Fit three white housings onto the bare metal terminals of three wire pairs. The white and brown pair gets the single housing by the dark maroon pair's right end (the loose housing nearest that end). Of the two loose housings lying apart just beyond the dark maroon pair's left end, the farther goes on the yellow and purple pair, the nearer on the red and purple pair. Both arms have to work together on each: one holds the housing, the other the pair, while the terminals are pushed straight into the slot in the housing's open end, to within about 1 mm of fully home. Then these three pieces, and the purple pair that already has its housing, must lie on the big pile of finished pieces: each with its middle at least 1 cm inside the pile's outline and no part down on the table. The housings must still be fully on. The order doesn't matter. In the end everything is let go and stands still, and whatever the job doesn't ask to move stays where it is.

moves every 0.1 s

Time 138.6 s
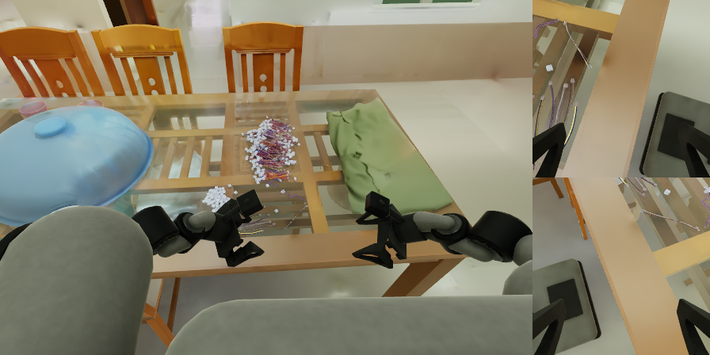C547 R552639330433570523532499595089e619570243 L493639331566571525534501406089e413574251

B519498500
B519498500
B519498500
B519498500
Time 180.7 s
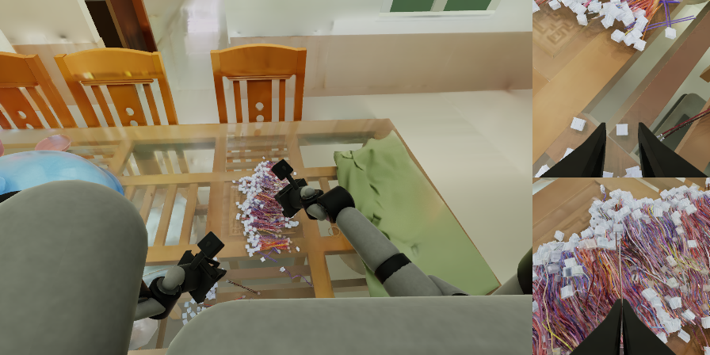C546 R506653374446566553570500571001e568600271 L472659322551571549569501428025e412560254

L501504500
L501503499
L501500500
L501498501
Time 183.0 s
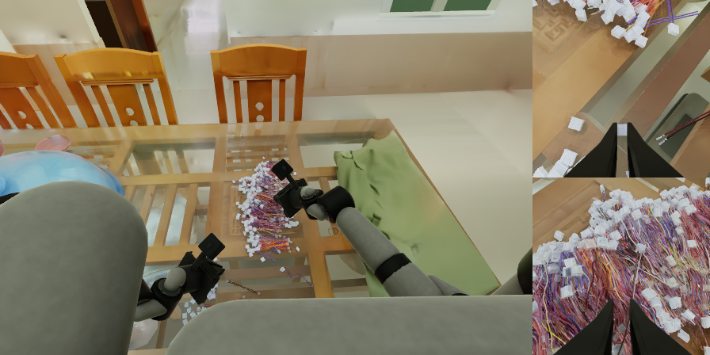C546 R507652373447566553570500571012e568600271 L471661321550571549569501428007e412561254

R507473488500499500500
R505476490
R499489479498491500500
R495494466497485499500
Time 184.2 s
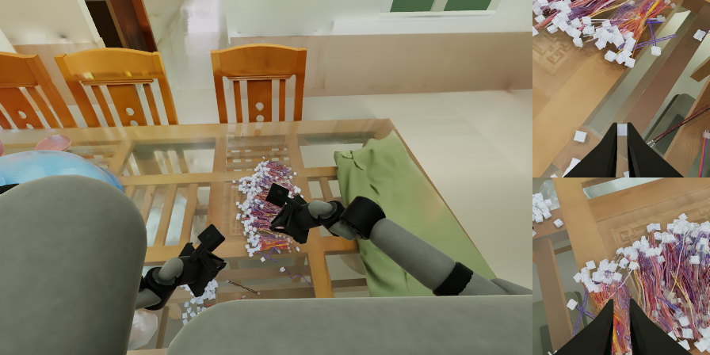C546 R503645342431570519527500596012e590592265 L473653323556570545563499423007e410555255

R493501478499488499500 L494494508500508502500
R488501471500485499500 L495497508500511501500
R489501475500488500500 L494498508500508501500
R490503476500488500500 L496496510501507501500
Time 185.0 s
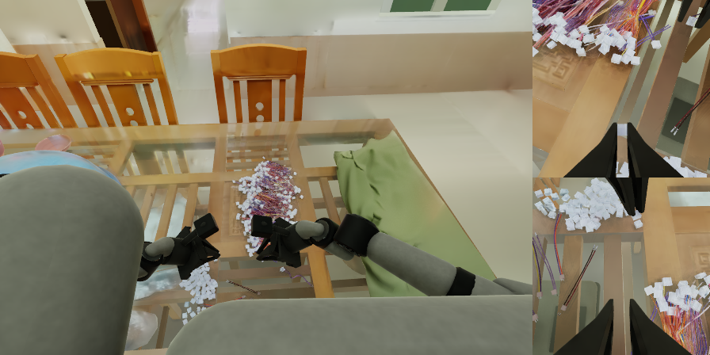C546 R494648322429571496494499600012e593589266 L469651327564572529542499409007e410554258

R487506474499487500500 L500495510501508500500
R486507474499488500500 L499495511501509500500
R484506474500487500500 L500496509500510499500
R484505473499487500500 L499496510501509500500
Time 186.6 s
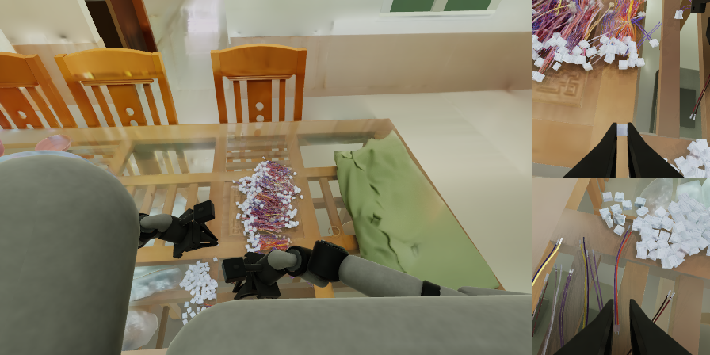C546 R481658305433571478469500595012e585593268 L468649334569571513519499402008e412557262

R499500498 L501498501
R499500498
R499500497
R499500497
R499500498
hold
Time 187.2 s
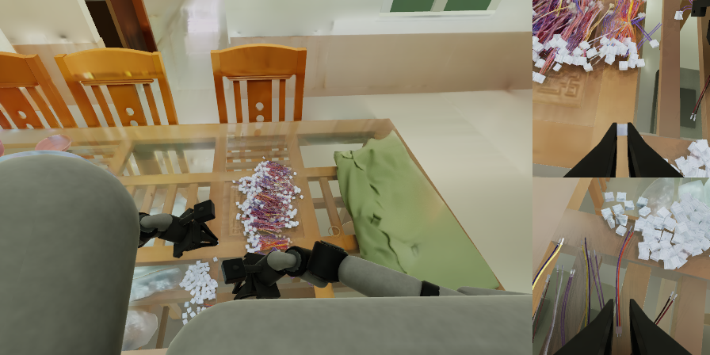C546 R481658304433571477468500595012e585593268 L468649334569571513519499402008e412557262

hold
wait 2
R497500498500501500500
R493501497500502500500
R491501497500503500500
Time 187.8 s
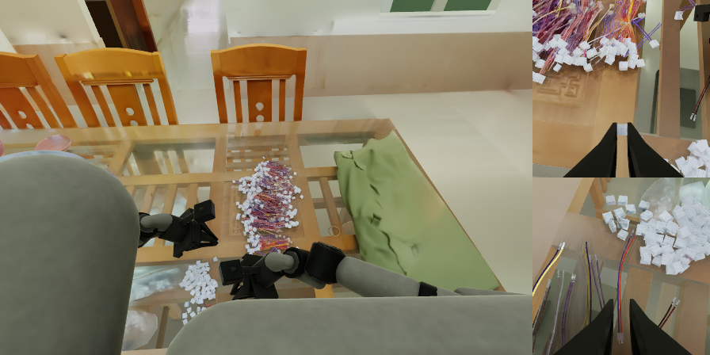C546 R479658303433571478469500595012e584594267 L468649334569571513519499402008e412557262

R490502497500504501500
R491503497500504500500
R492503498500503500500
R495501499
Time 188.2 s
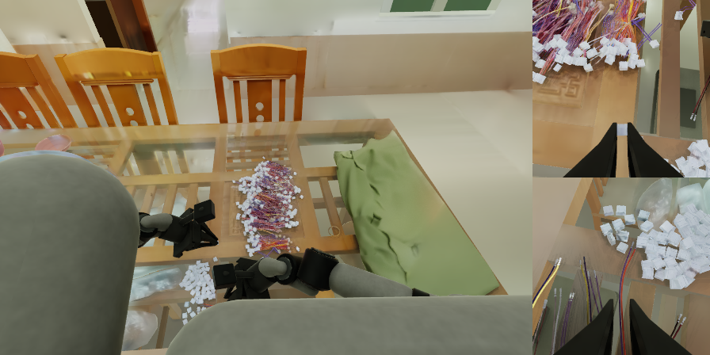C546 R476659302432570480472500596012e582595266 L468649334569571513519499402008e412557262

R496502500501502500500
R495504499501503500500
R496505498
R499506500
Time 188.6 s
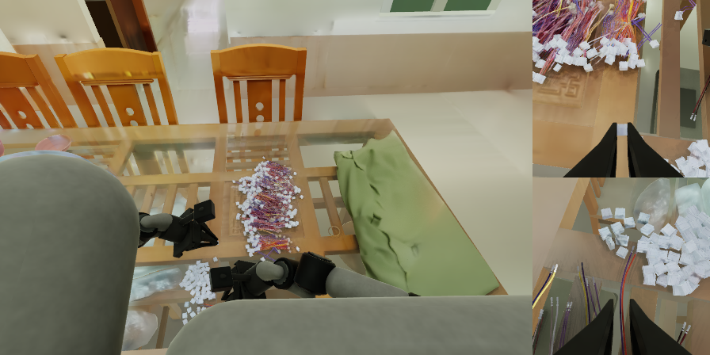C546 R475661301432571481473500596012e580596265 L468649334569571513519499402008e412557262

R501504502
R500502502
hold
hold
R501502501
R501502501
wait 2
R501501500
R501500500
R501500501500501500495
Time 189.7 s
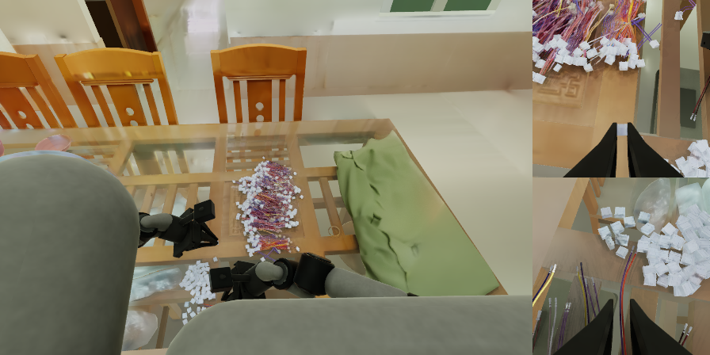C546 R474661301432570481473500596012e580596265 L468649334569571513519499402008e412557262

R501500502500501500495
R501500501500501500493
R501500500500501500495
hold
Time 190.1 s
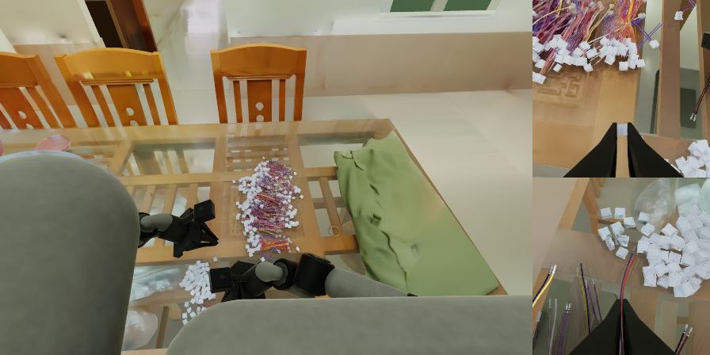C546 R474661301431570481474500596002e580596265 L468649334569571513519499402008e412557262

hold
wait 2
R502485504500499500504
R505471508
R504473508500497500500
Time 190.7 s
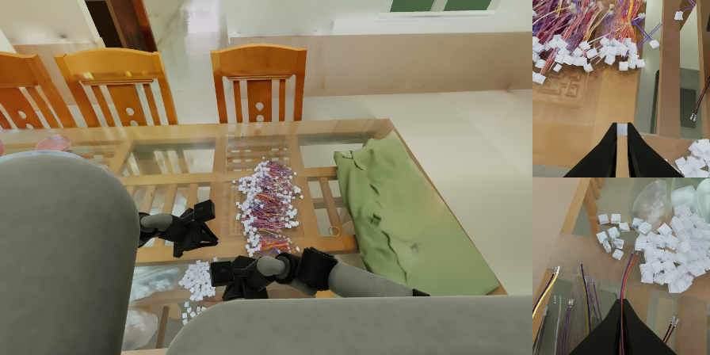C546 R475657302432571482474500597002e582595266 L468649334569571513519499402008e412557262

R509484518500495500500
R516494525499493500500
R520495534500492500500
R512494523501495500500
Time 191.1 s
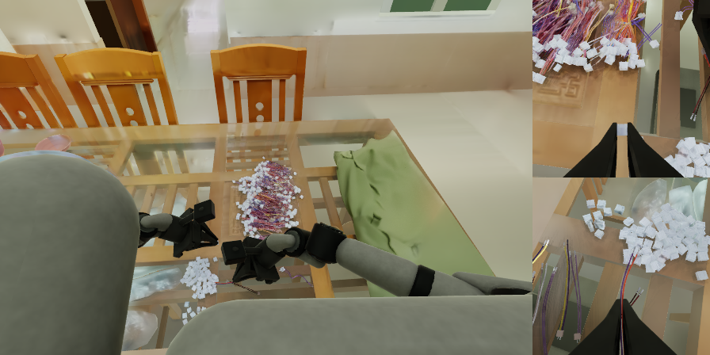C546 R482653313434571477467500594002e583591272 L468649334569571513519499402008e412557262

R510493519501495500500
R511493521499492501500
R517493533500492500500
R511492527502496500500
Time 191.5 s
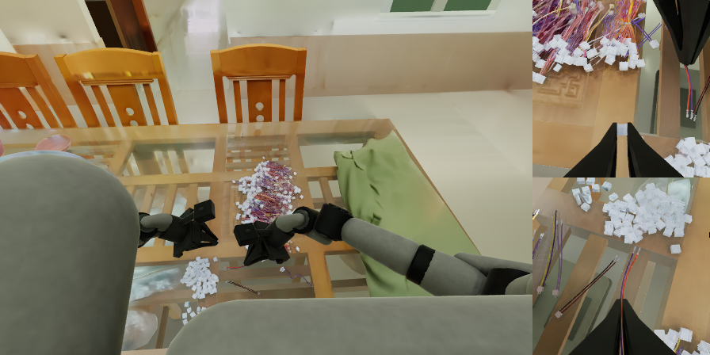C546 R487653321436571471460501592002e583589277 L468649334569571513519499402008e412557262

R507491519500495501500 L504500501
R508493518499493502500 L507500501
R513494525500494500500 L508500501
R510491524501495500500 L506500500
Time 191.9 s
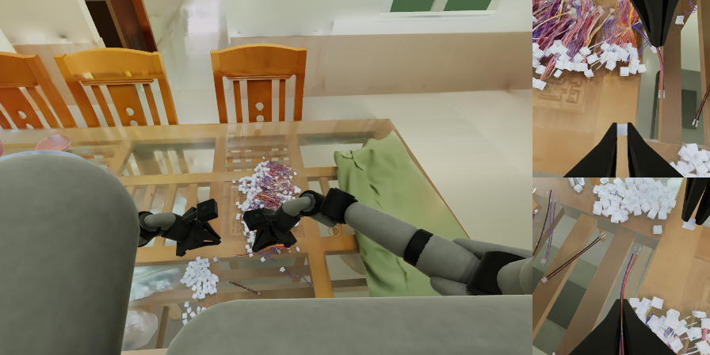C546 R491652329438571468454501589002e581587281 L470649335569571512518500402008e413557262

R502492512500496501500 L504500500
R498493510500496501500 L504501500
R497494510500496501500 L504501500
R496493512500497501500 L504501499
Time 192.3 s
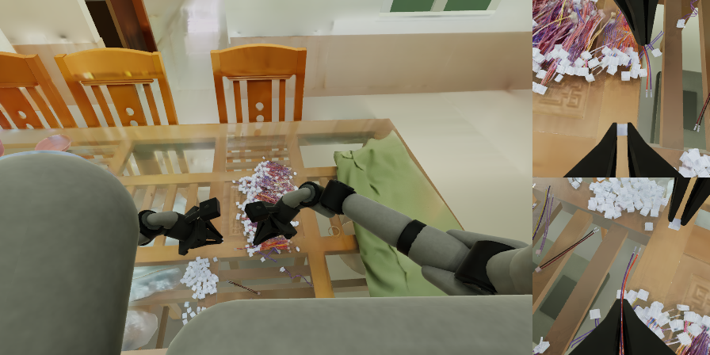C546 R492650334439570464450501587002e578586285 L471648335569571512518500402008e413558263

R496493511501497501500 L504501499
R497494508501496501500 L503502499
R498495507501496500500 L503502499
R498495509501497499500 L503501499
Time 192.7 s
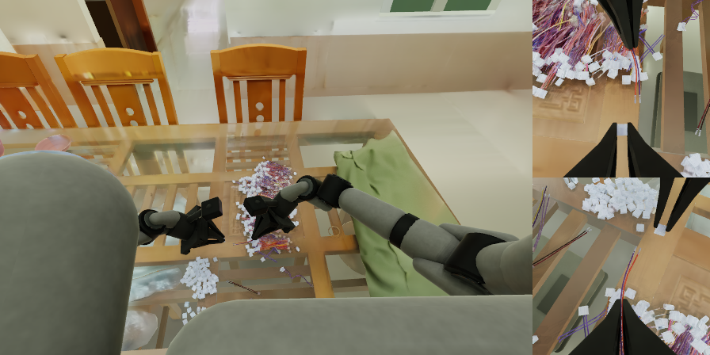C546 R491649337439570463448500585002e575585287 L472648336569571513518500402008e413558263

R498495508 L502501498
R498495505 L502501498
R500497502 L501502498
R501498501 L501502498
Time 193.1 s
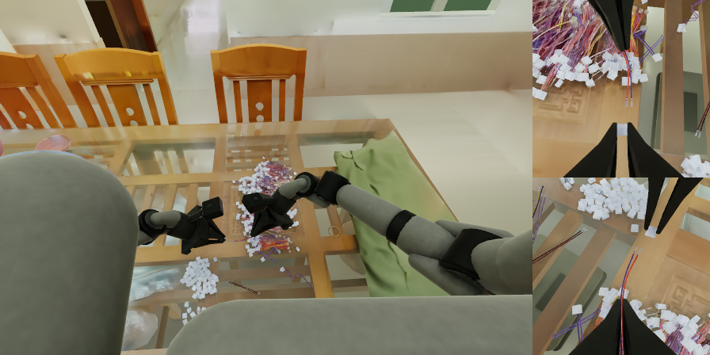C546 R490649339439570463447500585002e574584288 L472648336569571513518500402008e413558263

R501498501 L501502498
R501497502 L500502498
R500497502
R500498501
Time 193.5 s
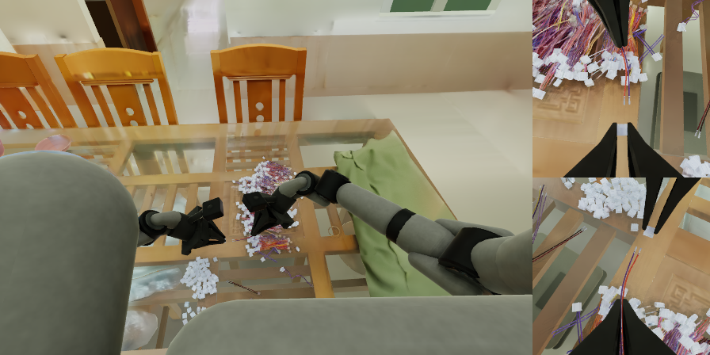C546 R490648339440571462447500585002e574584289 L472649336569571513518500402008e413558263

hold
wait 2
L503499498
L505497497
L504497498
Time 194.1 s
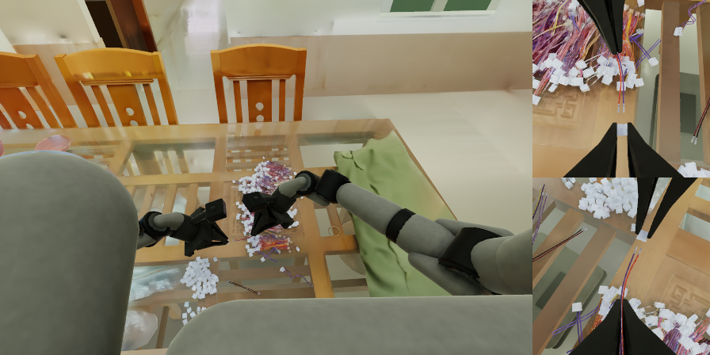C546 R490648339440571462446500584002e574584289 L475648335569571512518499402008e413558263

L502498501
L503499502
L503499502
L503498501
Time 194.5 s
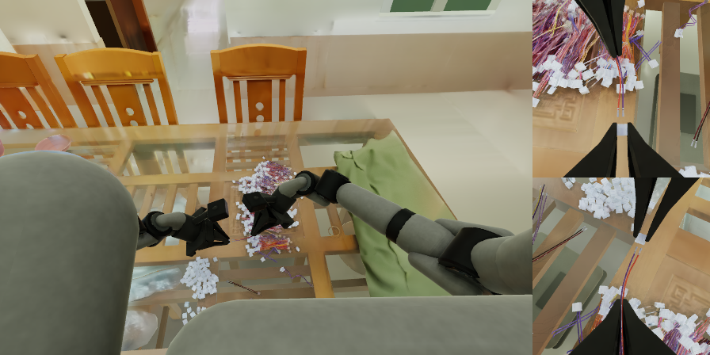C546 R490648339440571462446500584002e574584289 L475649335569571512518499402008e414558263

L501498501
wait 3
L501499501
L502499502
L503499502
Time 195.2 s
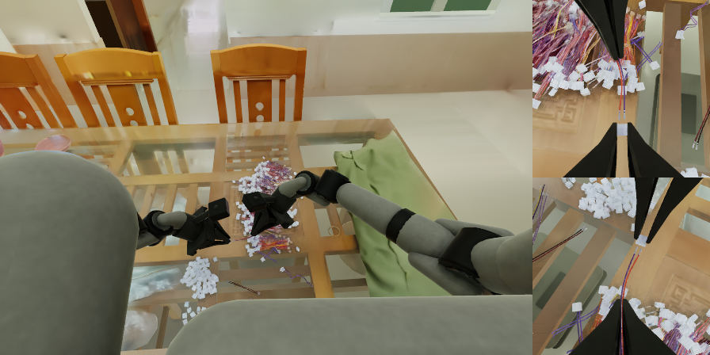C546 R490648339440571462446500584002e574584289 L476648335569572513519499402008e414559263

L504499501
L503499500
L503499500
L504499501
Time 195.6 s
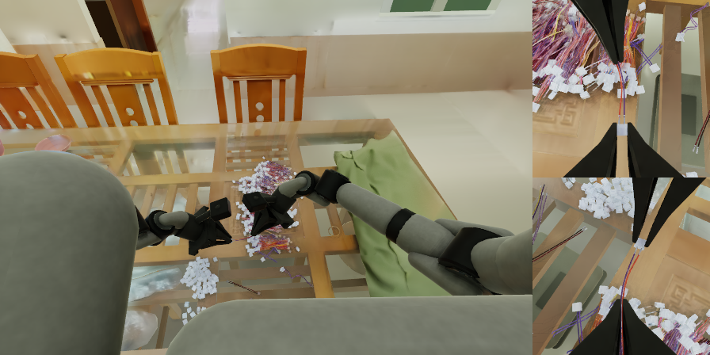C546 R490648339440571462446500584001e574584289 L477648335569572513519499402008e414559264

L503499501
L503498501
L502498501
L502498500
L502498500
L502498500
L502499500
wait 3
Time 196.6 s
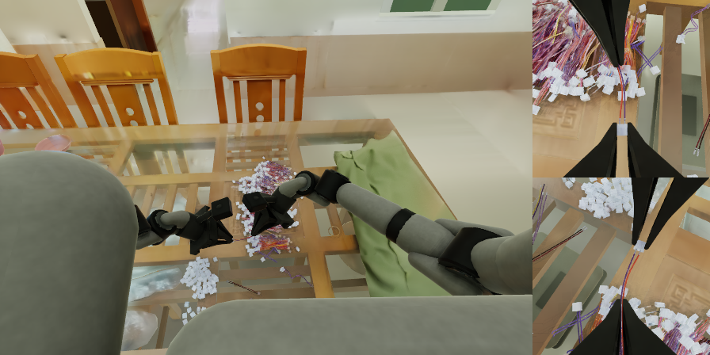C546 R490648339440571462446500584001e574584289 L477648335569572513519499402008e414559264

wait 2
L501499499
L501500500
L501501501
L501500501
L500499500
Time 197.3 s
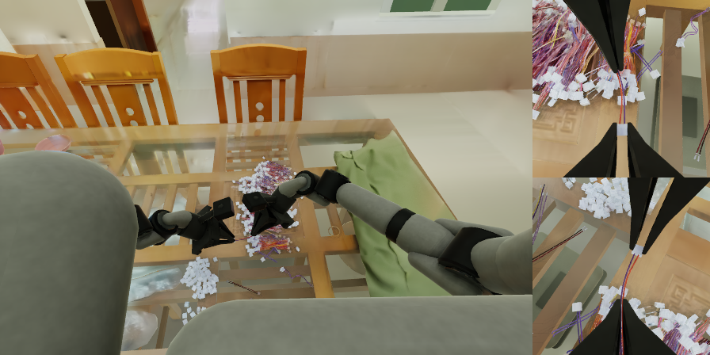C546 R490648339440571462446500584001e573584289 L478648336569571513518500402008e414559264

L501499500
L501500500
L502500500
L504500501
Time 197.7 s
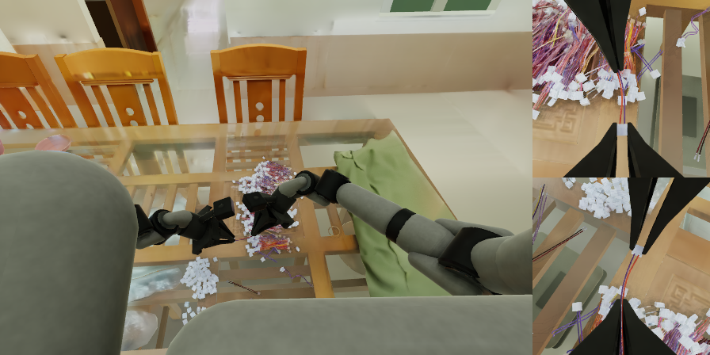C546 R491648339440571462446500584001e573584289 L479648336569572513519499402008e414560264

L505500501
L506499501
L505499500
L504499500
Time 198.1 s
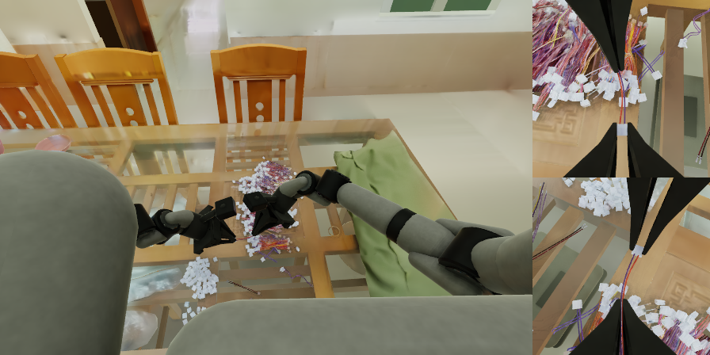C546 R491649339440571462447500585001e574584289 L479649336568572513519499402008e415560264

L504499500
L504499500
L504499500
L503499499
L502498499
L502499499
L502499499
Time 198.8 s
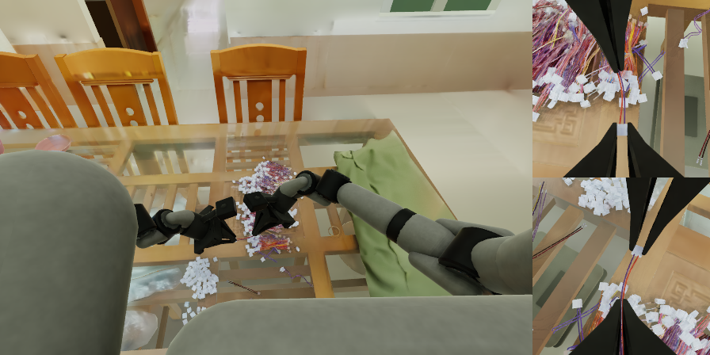C546 R491649339440571462447500585001e574584289 L479649336568572513519500402008e415560265

L502499499500501499525
L502499499500500499525
L499499500500500500517
L492502500
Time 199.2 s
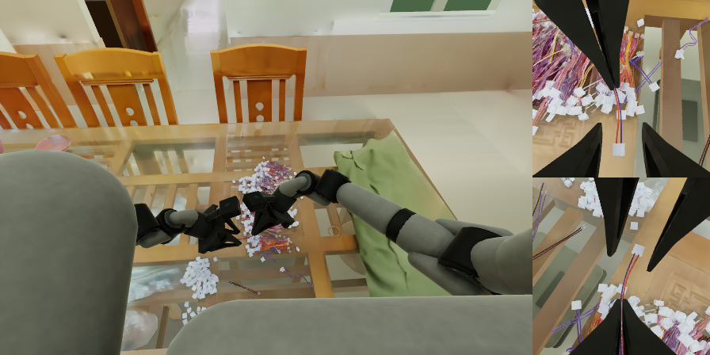C546 R491648339440571462447500585001e573584289 L482648336570570512517500402031e415561265

L493502501
L494501501
L496500501
R511498504499503501500 L491500500
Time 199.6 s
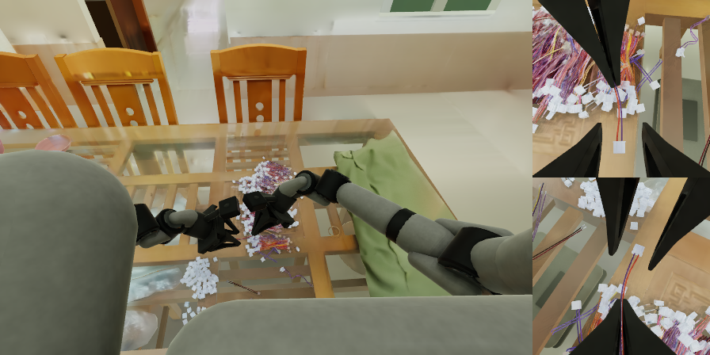C546 R491648339440570462447500585001e574584289 L482648336570571512518500402031e415560265

R522497508499507501500 L484501498
R521498513500514500500 L476501497500499501500
R514502516499519499500 L473500497501498501500
R505501514499520501500 L477503492500495500500
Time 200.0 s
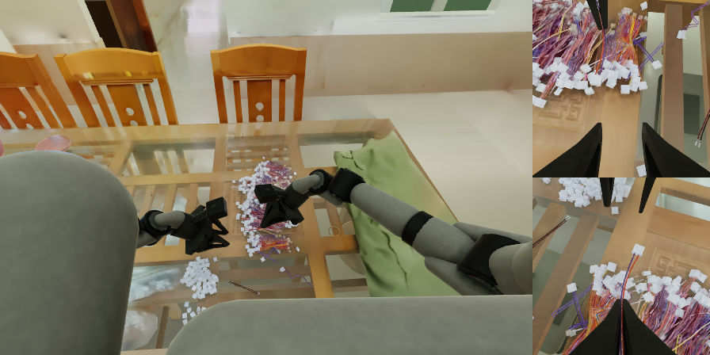C546 R496647345433570475464500593001e579585286 L474648335569571514519501402031e413558263

R504501514499520501500 L480505489499491500500
R506500516499520501500 L483505487500490500500
R508501516499521501500 L485504486500491500500
R506500515500520501500 L486505486499491500494
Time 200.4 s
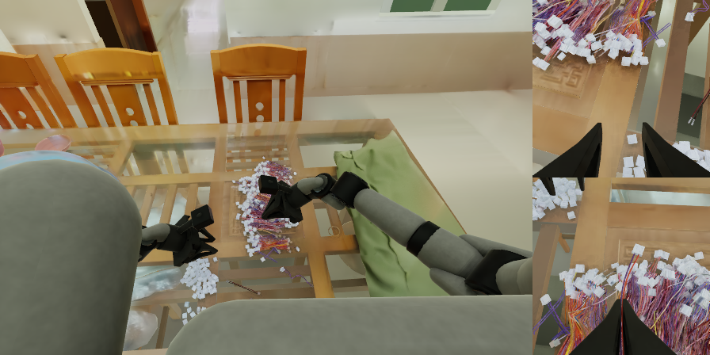C546 R497646352427569495492500600001e581588281 L466650331566571524533501406030e411554259

R506501514499520501500 L485505487499491500494
R506500515499520501500 L488506488500491499495
R506500516500520501500 L489510488500491499500
R504500515500520501500 L500517494499495500500
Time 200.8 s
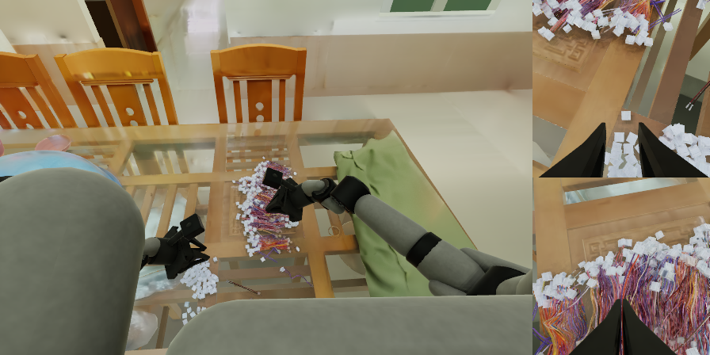C546 R500647359429568515521500598001e581591277 L462653328563571531544501410025e410553257

R503500515500520502500 L509521501
R501498515500520502500 L510513504
R502498515500520502500 L509502502
R502497515500520502500 L501499502
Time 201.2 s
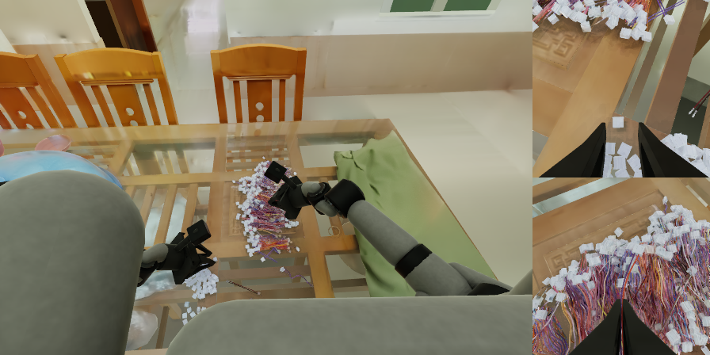C546 R502647365435567535547499588001e576596273 L465658327564571531544499410025e411558257

R502498515500520502500
R502502515500520502500
R501504514500518502500
R500504508500511501500
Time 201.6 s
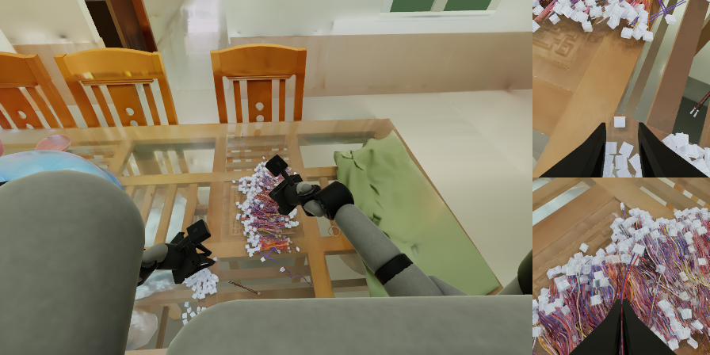C546 R502646371444565551567500574001e568601270 L464658328563571531544500410025e411558257

R501509503499505500500
R504512501
R504512501
R503509501
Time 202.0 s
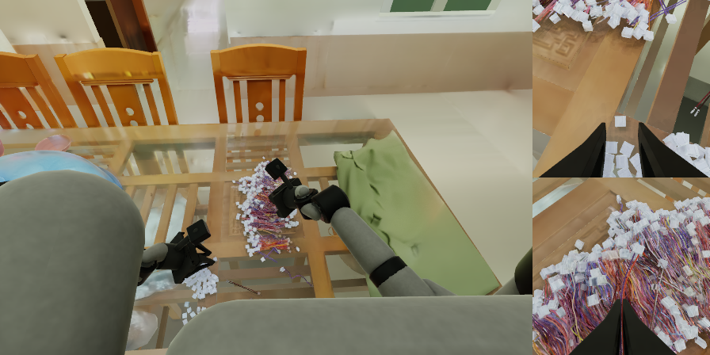C546 R502650371445565552569501572001e566601270 L464658328563571531544500410025e411558257

R503508502
R503509502
R502508501
R502505501
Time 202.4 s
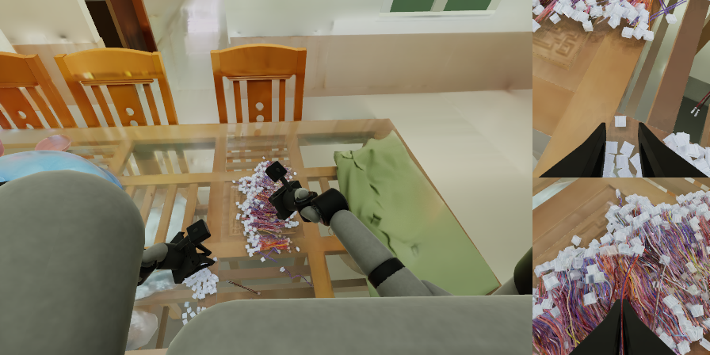C546 R502652371445566552569501572001e565601270 L464658328563571531544500410025e411558257

R503502501
R503501501
R503502501
R503502501
R503501501
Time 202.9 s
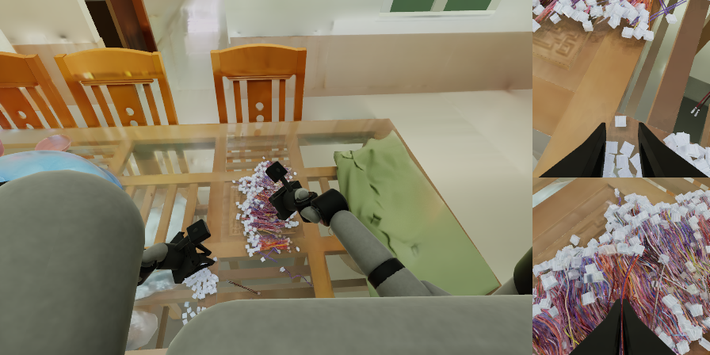C546 R502652371445565552569501572001e565601270 L464658328563571531544500410025e411558257

R502501501
hold
hold
hold
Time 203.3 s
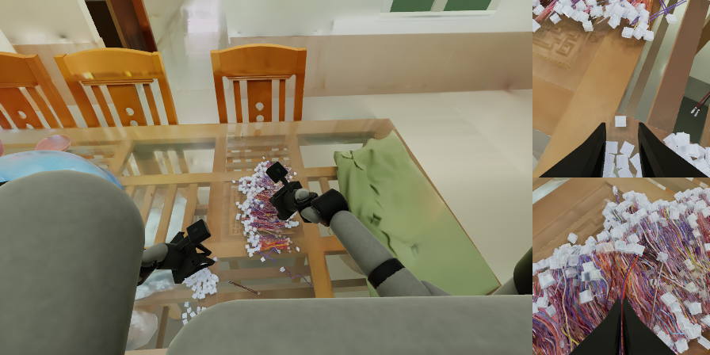C546 R503653371446566552570501572001e565601270 L464658328563571531544500410025e412558257

hold
L503502501
L505503502501499500500
L505503503
L506503502
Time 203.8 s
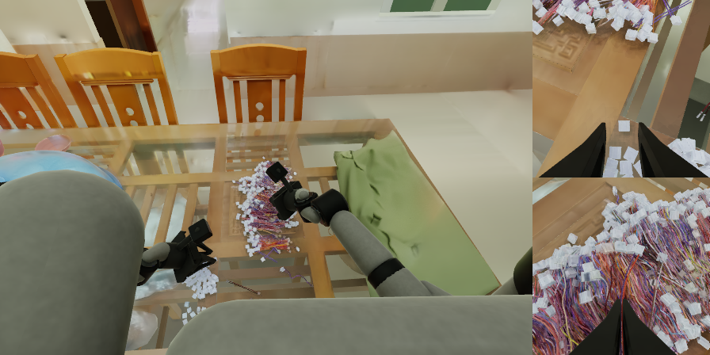C546 R503653372446566552570501572001e565602270 L465658329563571533545501411025e412559257

L505505501
L503505500
L502506500
L502504499
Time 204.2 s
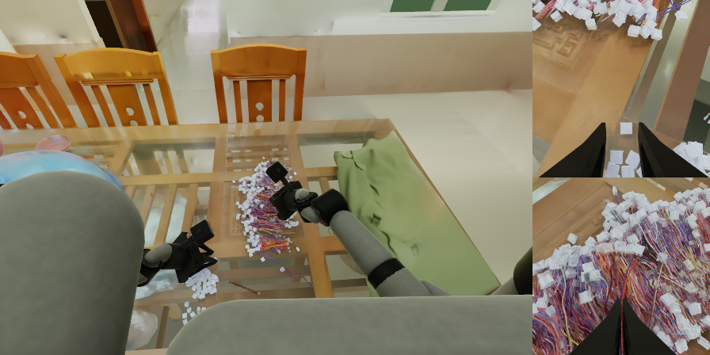C546 R503653372446566552570501572001e565602270 L465660329562571533545502411025e413561258

L503501499
L503499499
L503499499
L503500499
L502500499
L502499499
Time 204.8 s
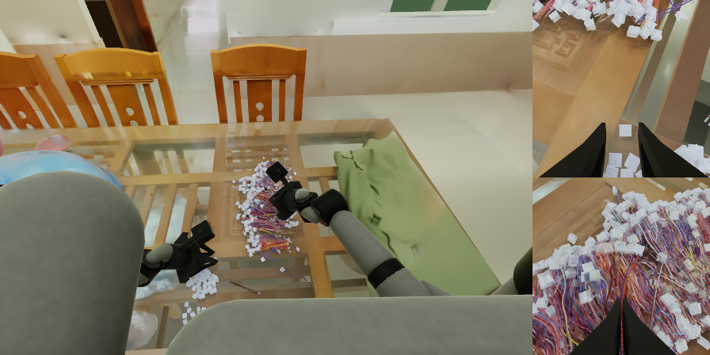C546 R503653372446566552570501572001e565602270 L466661329562571533545501411025e413561258

hold
hold
R500500499500500500514 L500500499
R500500499500500500511 L501500499
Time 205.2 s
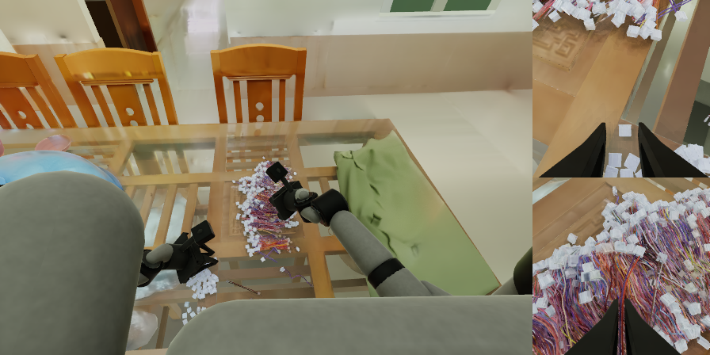C546 R503653372446566552570500572008e565602270 L466661329562571533545501411025e413561258

R500500500500500500506 L501500499500500500494
L501500500500500500494
L500500500499500500488
L501499499500500500489
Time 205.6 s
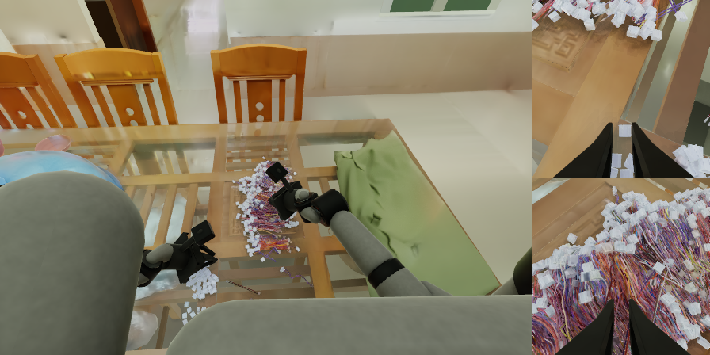C546 R503653372446566552570500572011e565602270 L466661329562571533545501411015e413561258

L501499500500500500492
L500500500500500500495
L500500500500500500495
L500499500500500500495
